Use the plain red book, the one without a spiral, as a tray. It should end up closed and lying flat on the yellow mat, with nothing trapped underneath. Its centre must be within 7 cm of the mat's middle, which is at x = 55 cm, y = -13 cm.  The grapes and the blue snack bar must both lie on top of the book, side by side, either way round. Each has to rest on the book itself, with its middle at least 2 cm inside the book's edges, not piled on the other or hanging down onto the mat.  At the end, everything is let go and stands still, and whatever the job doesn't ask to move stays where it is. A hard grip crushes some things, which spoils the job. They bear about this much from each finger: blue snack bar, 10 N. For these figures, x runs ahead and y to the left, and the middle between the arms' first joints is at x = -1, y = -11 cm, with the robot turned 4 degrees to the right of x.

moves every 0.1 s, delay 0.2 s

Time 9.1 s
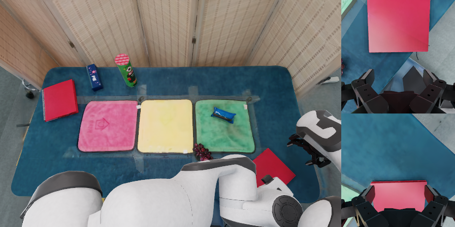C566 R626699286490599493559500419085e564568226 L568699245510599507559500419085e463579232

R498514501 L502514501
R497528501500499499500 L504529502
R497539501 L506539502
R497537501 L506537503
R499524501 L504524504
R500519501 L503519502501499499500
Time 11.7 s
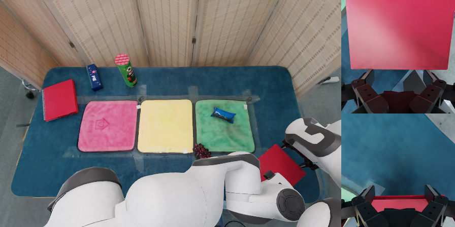C566 R622703285493600494559500420085e563567224 L573705249508599507560501420085e468584234

R489505494 L509496506
R489502495 L509494507
R489502494 L509494507
R489502494 L509494507
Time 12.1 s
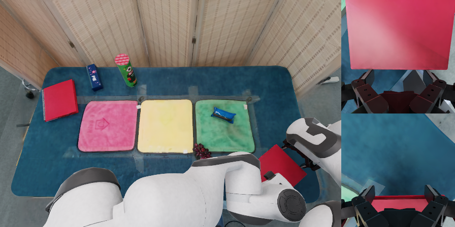C566 R622704284492600494559500419085e562566223 L573706249508599507560501420085e467583234

R489502494 L509494507
R489502494 L509494507
R489502494 L509494507
R489502494 L509494507
R489502494 L509494507
R489502494 L509494507
R485502496 L504494509
R481502498 L500494512501502498500
R474502502499502502500 L491494518501503497500
R470502503499503502500 L487494520500504497500
R465502505498503502500 L481494523500504497500
R463502506498503503500 L480494523500504497500
R470502503498502502500 L488493519501503496500
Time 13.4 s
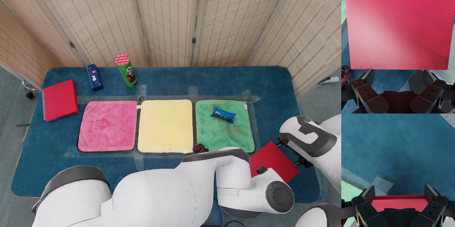C566 R614704289492600494556500417085e560566223 L564706255507600506556501417085e463580235

R470502502499503502500 L487493518501504496500
R468502503499503502500 L485493520501504497500
R468501504499502503500 L486494519500503497500
R468502505498502503500 L486494519500503497500
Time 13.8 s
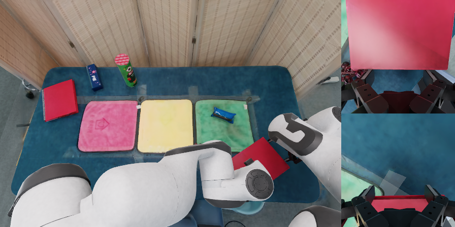C566 R604704294492600495551500414085e558566223 L552706263507600506552502415085e456576236

R468502503498504503500 L486494521500505496500
R469502504499503502500 L487493519501504496500
R467502505499502502500 L486494519501503496500
R467502504499503502500 L486493518501503497500
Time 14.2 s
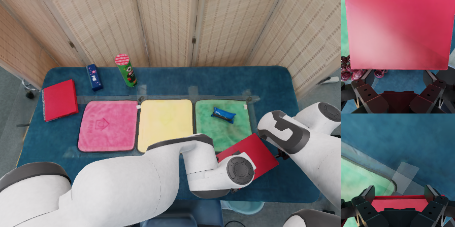C566 R597704298492600495548500412085e556565224 L543706269508600505548501412085e451574236

R469501504499502502500 L488493518500503497500
R467500505499502502500 L487494519500503497500
R468501504498503502500 L486494519500504496500
R469501504498503502500 L489494518501503496500
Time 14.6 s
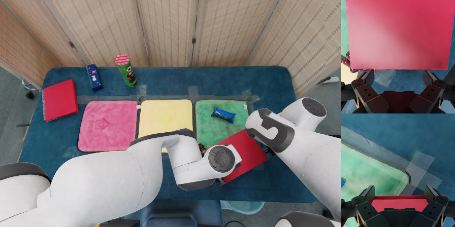C566 R588704302491600496543500410085e553565224 L533706276508600504544501410085e445571236

R467501506499502502500 L487494519501503496500
R467502505499503502500 L487494519501504497500
R470502504499503502500 L489493518501504497500
R467502506499502502500 L488494518501503497500
